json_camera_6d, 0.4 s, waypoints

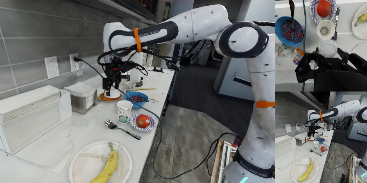R -137 6 733, -8 91 42, -38 36 -85, 82. Camera 484, 11 -91 -40
{"arm": {"position": [-0.137, 0.006, 0.733], "rotation": [0.922, 0.223, -0.318, -0.381, 0.359, -0.852], "gripper": 0.082}}

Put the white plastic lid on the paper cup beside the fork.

{"arm": {"position": [-0.121, 0.009, 0.735], "rotation": [0.927, 0.234, -0.291, -0.359, 0.341, -0.869], "gripper": 0.083}}
